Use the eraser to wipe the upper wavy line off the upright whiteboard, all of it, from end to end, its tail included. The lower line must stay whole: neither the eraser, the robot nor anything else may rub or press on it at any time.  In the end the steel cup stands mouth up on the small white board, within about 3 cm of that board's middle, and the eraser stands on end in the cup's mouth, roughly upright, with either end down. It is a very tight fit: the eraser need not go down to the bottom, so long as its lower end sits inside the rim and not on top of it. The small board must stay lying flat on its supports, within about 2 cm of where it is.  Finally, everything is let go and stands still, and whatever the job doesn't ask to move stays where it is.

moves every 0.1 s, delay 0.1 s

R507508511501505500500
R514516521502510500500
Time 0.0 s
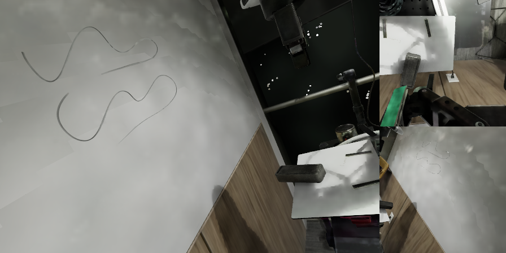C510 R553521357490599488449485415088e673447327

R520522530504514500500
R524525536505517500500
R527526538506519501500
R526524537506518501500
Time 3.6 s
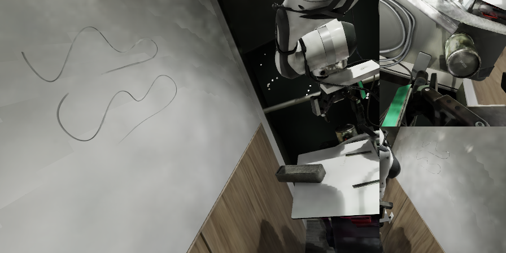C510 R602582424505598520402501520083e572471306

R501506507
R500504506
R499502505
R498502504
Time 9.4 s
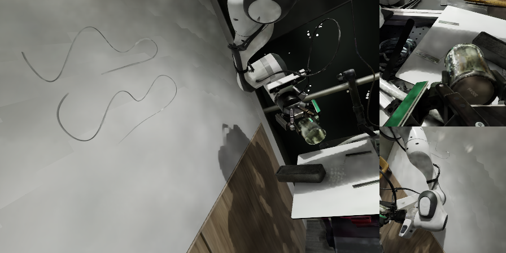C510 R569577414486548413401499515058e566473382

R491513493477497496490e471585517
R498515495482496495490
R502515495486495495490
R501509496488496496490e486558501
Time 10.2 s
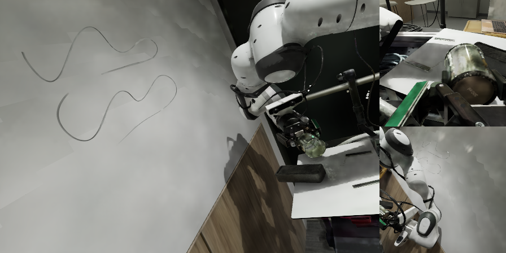C510 R565586411487523403401501513058e559502389

R501501497492498497490e496539498
R502498499493498496490
R503497499495498495490
R503495499496498495490
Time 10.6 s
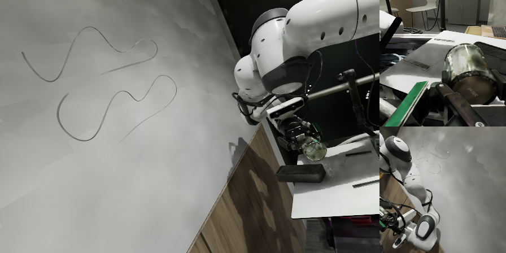C510 R564588411488518402401501513058e558508390

R502492499497499496490
R502491499497499496490
R501491499497499496490
R501493499498499496490
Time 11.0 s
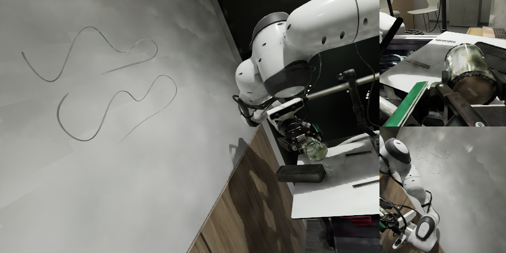C510 R565587411488517402401502513058e558510390

R501497498499499497490
R501499497
R500500497
hold
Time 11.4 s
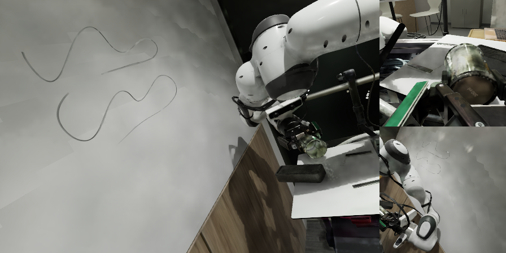C510 R565586410490516402401504511058e558511389

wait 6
R500502500
R500504500
R499506501500500500490
R499508501e499511499
R499509501e499512498
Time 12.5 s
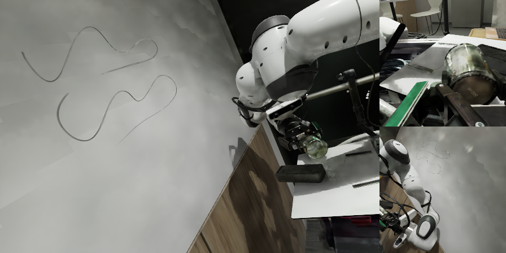C510 R565586410490516402401505511058e558512389

R499509501
R500507501
R500505501
R499504501502497500523
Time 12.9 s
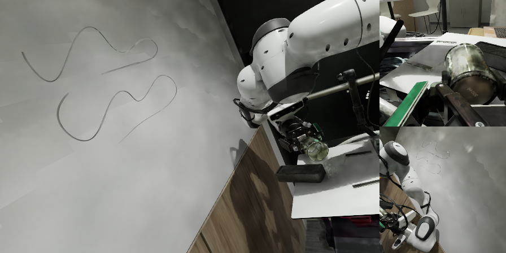C510 R565588410488516402401505513058e557514389

R499503501503497500523
R499502500510498499523
R500502498517498498516
R501503496523499498507
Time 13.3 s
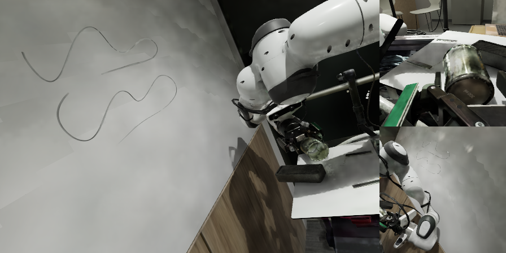C510 R565588411491522403401506511081e556513385

R501504493527499498500
R502504491528500499500
R502503490528500499500
R504503491528500500500
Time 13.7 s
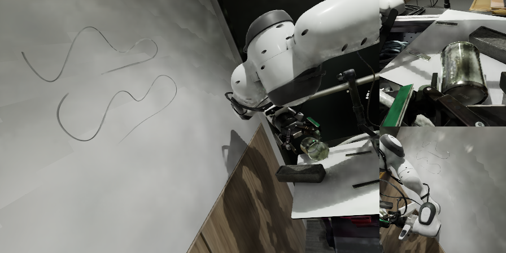C510 R564588411495546411401507510080e551510371

R505503491527501500500e491466437
R506504492527501500500e495467436
R505504492527502500500
R505504492527502499500
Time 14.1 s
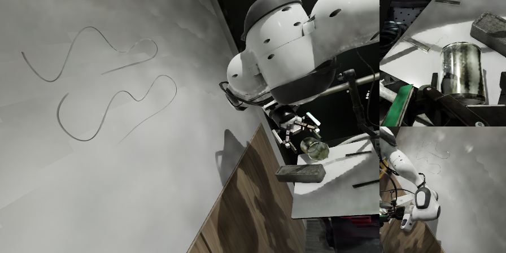C510 R564588411498565424401506508080e548506355

R505504492527502499500
R507506492527502498500e511482427
R509507492526502497500e516485426
R510507493526502497500
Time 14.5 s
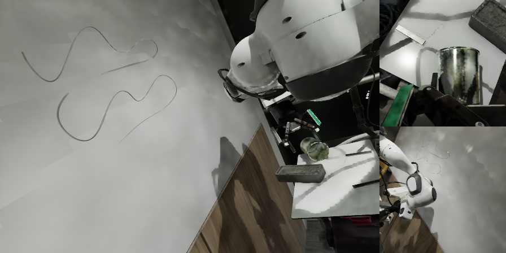C510 R562588410500585447401505509080e550502332

R510507493526502498500
R512507495526502497500
R514508496527502496500e537497427
R517508499528501495500e542500429
